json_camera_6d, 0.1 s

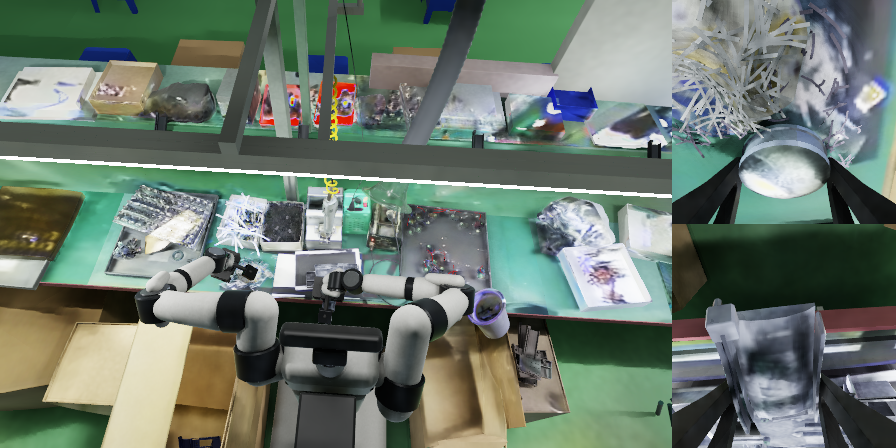R -20 235 1374, 2 36 93, -99 -12 6, 48. L -385 173 1438, -18 47 87, -30 81 -50, 52. Camera 1343, 1 -52 -86
{"right": {"position": [-0.020, 0.235, 1.374], "rotation": [-0.137, 0.925, -0.353, -0.990, -0.123, 0.063], "gripper": 0.048}, "left": {"position": [-0.385, 0.173, 1.438], "rotation": [0.937, 0.349, 0.009, -0.298, 0.813, -0.500], "gripper": 0.052}}

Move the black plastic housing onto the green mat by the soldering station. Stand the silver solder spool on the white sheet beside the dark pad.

{"right": {"position": [-0.020, 0.236, 1.374], "rotation": [-0.136, 0.925, -0.356, -0.991, -0.121, 0.062], "gripper": 0.034}, "left": {"position": [-0.385, 0.172, 1.436], "rotation": [0.937, 0.349, 0.009, -0.298, 0.813, -0.500], "gripper": 0.039}}
